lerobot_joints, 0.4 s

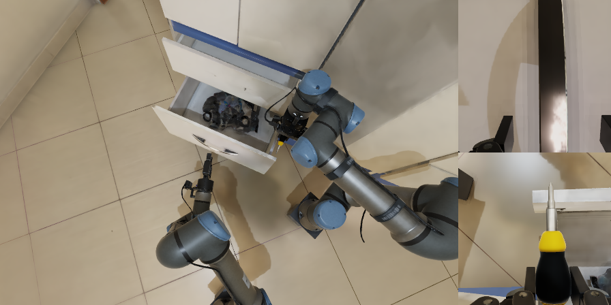R joints -88 -72 -103 -99 101 252, 350 -377 403, -7 18 -98, 94 33 0, 27. L joints -104 -147 -111 78 51 -91, 550 -146 177, 60 -80 0, -1 0 100, 64. Camera 293 -14 1269, 18 -19 -97, -71 -70 0
{"right_j1.pos": -87.8, "right_j2.pos": -72.4, "right_j3.pos": -102.7, "right_j4.pos": -98.6, "right_j5.pos": 100.6, "right_j6.pos": 251.6, "right_grip.pos": 31, "left_j1.pos": -104.2, "left_j2.pos": -147.4, "left_j3.pos": -110.8, "left_j4.pos": 78.2, "left_j5.pos": 51.1, "left_j6.pos": -90.9, "left_grip.pos": 73}

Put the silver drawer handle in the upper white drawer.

{"right_j1.pos": -87.8, "right_j2.pos": -72.4, "right_j3.pos": -102.7, "right_j4.pos": -98.6, "right_j5.pos": 100.6, "right_j6.pos": 251.6, "right_grip.pos": 0, "left_j1.pos": -104.9, "left_j2.pos": -147.3, "left_j3.pos": -109.8, "left_j4.pos": 76.4, "left_j5.pos": 51.8, "left_j6.pos": -90.4, "left_grip.pos": 46}
